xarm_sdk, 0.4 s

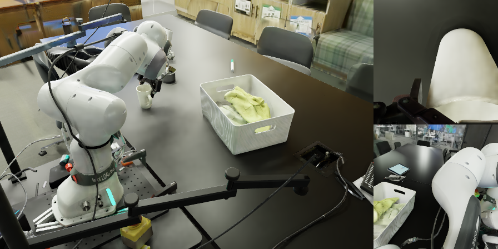R 439 565 75, -38 2 -93, 20 -98 -10, 89. Camera -144 -734 879, 44 69 -58, 84 -54 0
arm.set_servo_cartesian([439.5, 565.3, 75.2, -173.9, 21.5, 13.8])
arm.set_gripper_position(850)

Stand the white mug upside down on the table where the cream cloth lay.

arm.set_servo_cartesian([437.6, 564.2, 74.9, -174.3, 21.4, 13.9])
